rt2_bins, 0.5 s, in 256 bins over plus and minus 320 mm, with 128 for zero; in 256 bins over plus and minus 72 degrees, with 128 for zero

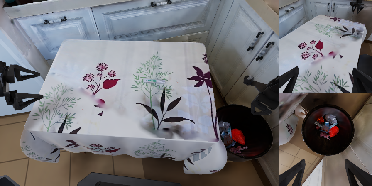R 575 -488 49, 0 0 -100, 77 -63 0, 74. L 502 333 195, 46 -79 -42, -87 -50 0, 99. Base. Camera 209 -77 677, 52 9 -85, 12 -99 -4

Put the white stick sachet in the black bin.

0 161 183 138 124 128 155 65 128 128 128 128 128 128 2 128 128 128
